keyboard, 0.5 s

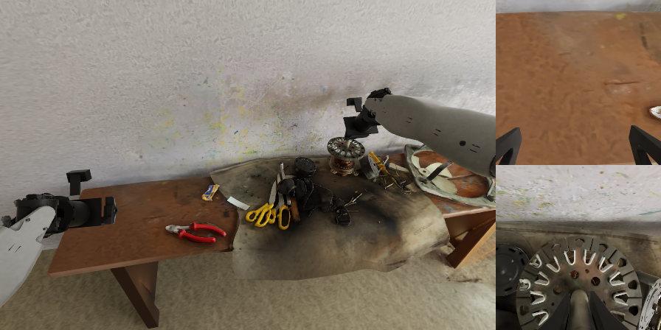R 364 520 722, -5 87 49, 99 0 11, 17. L -403 538 401, -6 78 62, 99 -1 10, 89. Base. Camera 693, 0 67 74, 100 0 0

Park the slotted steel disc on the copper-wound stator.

R> d1 f25 w3 x17 L> x1
